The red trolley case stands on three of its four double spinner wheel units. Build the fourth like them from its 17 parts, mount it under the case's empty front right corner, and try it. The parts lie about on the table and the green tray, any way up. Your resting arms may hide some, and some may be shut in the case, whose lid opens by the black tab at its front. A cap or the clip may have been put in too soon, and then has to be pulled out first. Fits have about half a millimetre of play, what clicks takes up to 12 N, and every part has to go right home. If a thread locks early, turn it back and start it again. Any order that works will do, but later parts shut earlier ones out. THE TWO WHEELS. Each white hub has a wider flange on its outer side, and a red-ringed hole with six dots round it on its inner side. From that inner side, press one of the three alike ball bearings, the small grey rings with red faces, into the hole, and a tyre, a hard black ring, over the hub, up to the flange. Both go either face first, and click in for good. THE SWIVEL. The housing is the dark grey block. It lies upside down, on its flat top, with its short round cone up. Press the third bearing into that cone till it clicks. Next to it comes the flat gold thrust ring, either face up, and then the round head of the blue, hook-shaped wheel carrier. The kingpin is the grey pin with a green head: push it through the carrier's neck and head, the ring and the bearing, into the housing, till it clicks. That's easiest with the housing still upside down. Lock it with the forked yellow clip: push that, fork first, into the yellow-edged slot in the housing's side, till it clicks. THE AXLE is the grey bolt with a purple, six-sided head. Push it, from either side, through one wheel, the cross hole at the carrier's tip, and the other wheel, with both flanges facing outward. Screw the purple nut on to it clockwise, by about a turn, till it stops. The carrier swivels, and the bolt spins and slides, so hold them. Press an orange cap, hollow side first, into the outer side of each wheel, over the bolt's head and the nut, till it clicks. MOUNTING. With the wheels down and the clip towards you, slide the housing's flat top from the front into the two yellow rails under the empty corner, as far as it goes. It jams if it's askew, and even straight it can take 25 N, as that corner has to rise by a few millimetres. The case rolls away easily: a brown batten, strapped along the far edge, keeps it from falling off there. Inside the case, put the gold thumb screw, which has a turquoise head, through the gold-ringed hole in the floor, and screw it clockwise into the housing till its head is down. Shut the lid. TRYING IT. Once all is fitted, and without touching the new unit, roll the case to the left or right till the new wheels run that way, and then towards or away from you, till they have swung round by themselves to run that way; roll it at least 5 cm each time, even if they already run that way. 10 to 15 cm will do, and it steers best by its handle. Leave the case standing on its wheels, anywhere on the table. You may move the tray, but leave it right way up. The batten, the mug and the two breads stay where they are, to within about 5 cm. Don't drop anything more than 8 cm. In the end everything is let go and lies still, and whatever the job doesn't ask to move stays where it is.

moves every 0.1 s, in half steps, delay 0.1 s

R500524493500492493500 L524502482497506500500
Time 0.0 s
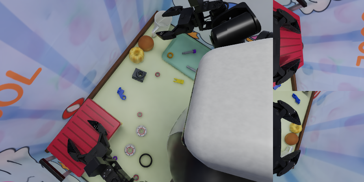C577 R519662366422558525532501595092e612652290 L439660253430527566569503572092e553635155

R499548486500484487500 L549502465496510498500
R501560482501482484500 L559508455493512498500e513414422
R503560478499482483500e543478530 L559508455493512498500e501406416
R503560478499480483500e544476537 L562512453492514499500
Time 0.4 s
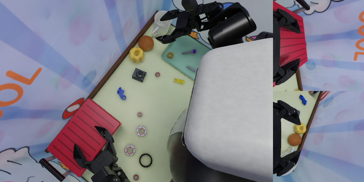C577 R519671363426565517520497598092e616650293 L449660246435528571575504567092e556623146

R504560479499480483500 L560510454493514498500
R508560471501482484500 L559512452492512499500e507406457
R509558463499480486500 L559512452492512499500e500404457
R513558457498480484500 L562514455492514496500
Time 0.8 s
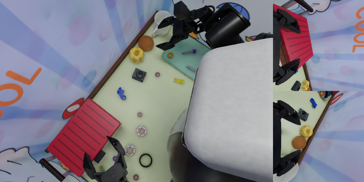C577 R520682358431572507506495600092e623646298 L461660237442531575581507559092e559606138

R519546450499482488500 L560512454492512496500
R523536437498484494500 L558510451493512498500
R527532434498486494500 L558512451493512498500e495422484
R529524432496488495500e544468472 L558516451490512497500e487426483
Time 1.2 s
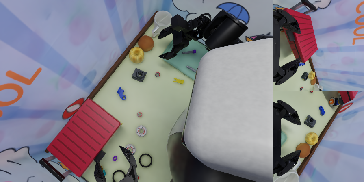C577 R524690347435576499494496600092e630641295 L472661229449534579586508551092e560590135

R529518430496490498500e544464466 L563518454489514496500
R530514431497490500500 L560518457491512494500
R532514430497492500500 L552534463488510491500
R532516430496492498500 L550548469484510489500e480470490
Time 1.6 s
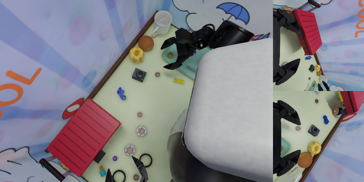C577 R529692334435576494487497599092e637635288 L484665221458541581590508543092e559579133

R532516430496490498500 L549550475483510491500e476476488
R530514431497490500500 L540558487483510488500
R532514430497492500500e539446478 L529566495482506486500
R530514434496492498500e537446489 L521560504483506488500
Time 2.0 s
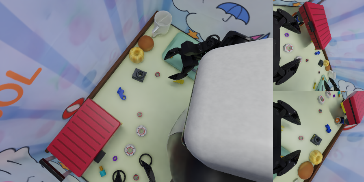C577 R535695321436576489481498598092e643627282 L492677217467555577593505536092e555577131

R523510455496494498500 L512534509491504492500
R510504480 L507528510494502495500
R502502496 L508532507491502494500
Re505494514 L508530507492502493500
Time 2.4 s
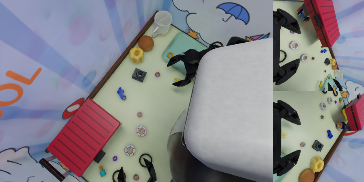C577 R537696315437576486478500598092e647622280 L494684218471561573594503535092e553580130

Re507494515 L505522506495502496500
L504518505495502496500
L504516505
L504512505498500497500
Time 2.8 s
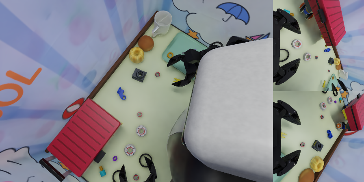C577 R537696315437576486478500598092e648621282 L495689219474565571594501533092e551583129

L504512502
L502510503498500497500
L502510503
Re504494512 L502510503497502500500
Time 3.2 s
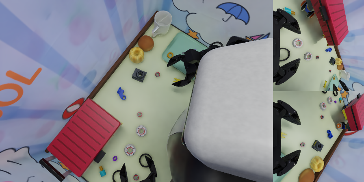C577 R537696315437576486478500598092e648621282 L496692219475567570594500533092e551585128

Re504494512 L501506502
hold
hold
hold
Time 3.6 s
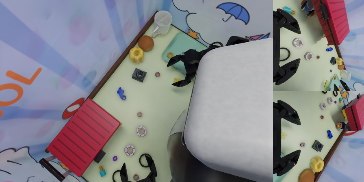C577 R537696315437576486478500598092e648620283 L496692219476568569594500533092e549587128

hold
L503510530497506500460
L508518557496514498460
L508512572500516500460
L508514572498518501468
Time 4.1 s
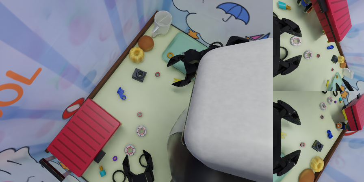C577 R537696315437576486478500598092e648620283 L497696227481570568597501526056e545594127

L509518574497518500482
L508514572499516498490
L510514573499516498500
L510516576497518500500
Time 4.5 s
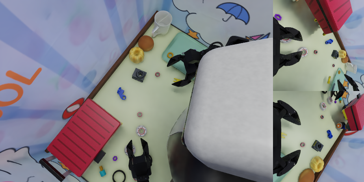C577 R537696315437576486478500598092e649620283 L499700240489573567599500515039e535609129

L509514571498518501500
L510514573500518500500
L511518570497516500500
L508516567497516500500
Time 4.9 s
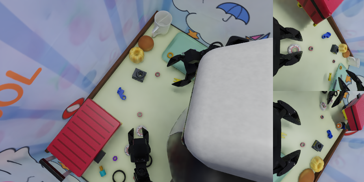C577 R537696315437576486478500598092e649620283 L501704253497575566600501503038e526624135

L507506545500510500500
L504506535500508500500
L507512532499508498500
L504510535499508498500
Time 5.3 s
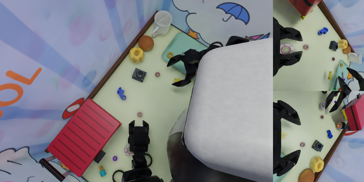C577 R537696315437576486478500598092e649620283 L502706261502576565600501496038e520633141

L503506528
L503504523500504500500
L506506518
L505506516499504498500
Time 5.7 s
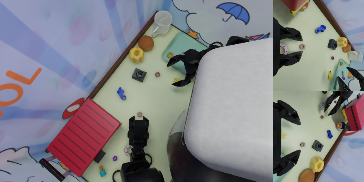C577 R537696315437576486478500598092e649620283 L502707265504576565600501493038e517638146

L504506515
L501504517500504500500
L504504512
L503502508
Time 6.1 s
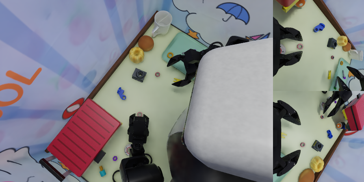C577 R537696315437576486478500598092e649620283 L503708268506576564600500491038e516640148

hold
hold
hold
L501512502
L501522502
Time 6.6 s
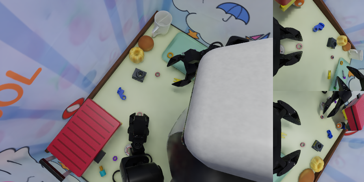C577 R537696315437576486478500598092e649620283 L503709268506576564600500490038e515640149

L503524500
L503520500
L501512502
L500512500
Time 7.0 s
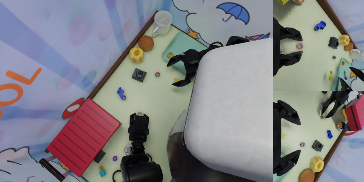C577 R537696315437576486478500598092e649620283 L503713268506577564600500490038e516641149

L498512501
L500516500
L501514502
L501508502500500500474
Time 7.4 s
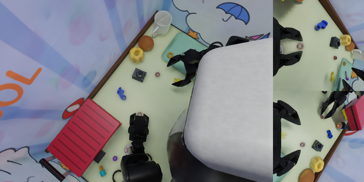C577 R537696315437576486478500598092e649620283 L503715268506577564600500490038e516641150

L500502500500500500474
L498498501500500500480
L498498501500500500486
L498500501500500500486
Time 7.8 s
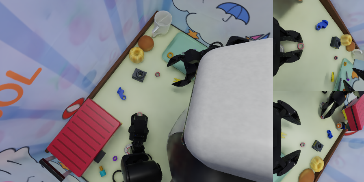C577 R537696315437576486478500598092e649620283 L503716268506577564600500490026e517640149

L501500502500500500486
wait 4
L502462476500492500490
L505424451500484500490
L509442436500480500490
L509480436500480500490
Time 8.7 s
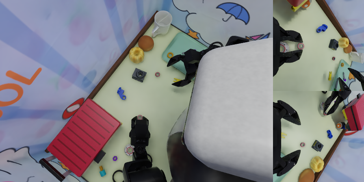C577 R537696315437576486478500598092e649620283 L503706262500576565600501500026e522635143

L511502439499482498490
L509502450499486498490
L505502461499488498490
L503502478499492498490
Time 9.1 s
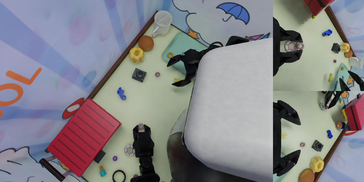C577 R537696315437576486478500598092e649620283 L505706252493577564599500510026e530626136

L503508485
L502510486500496500490
L502514483499494498490
L503512485
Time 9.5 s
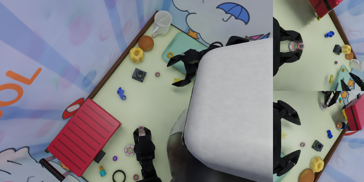C577 R537696315437576486478500598092e649620283 L505708249491577564599500513026e533623135

L502510486500496500490
L502512486500496500490
L503510488
L500506493
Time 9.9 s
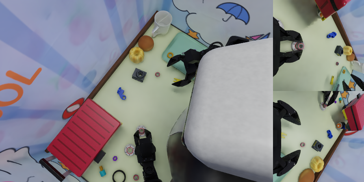C577 R537696315437576486478500598092e649620283 L505710247490577564599500515026e534621134

L500504497
hold
hold
hold
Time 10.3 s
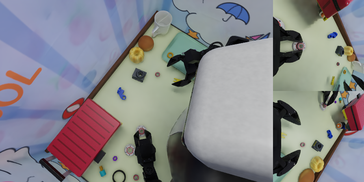C577 R537696315437576486478500598092e649620283 L505710246490577563599500516026e535621134

hold
L502504499
L502508499
L502508499
L500504500
L500502500
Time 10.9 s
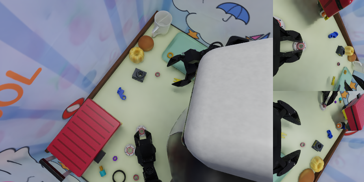C577 R537696315437576486478500598092e649620283 L506711246490577563599500516026e535621134

L500502500
L500504500
L498504501
L498504501
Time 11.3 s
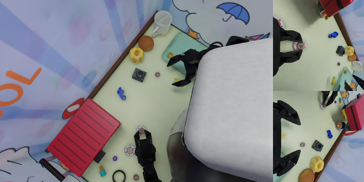C577 R537696315437576486478500598092e649620283 L505712246490577563599500516026e535621134

L500504500
hold
L500504500
hold
